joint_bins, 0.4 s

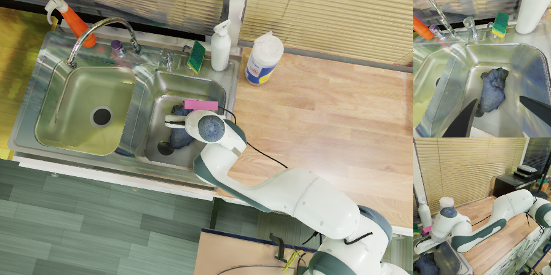R joints 32 41 23 -80 -25 141 100, 536 616 71, 27 28 -92, 19 -95 -23, 89. Camera 303 504 986, 19 3 -98, 17 -99 0

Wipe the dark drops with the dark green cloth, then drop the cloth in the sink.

129 128 127 128 128 130 128 255
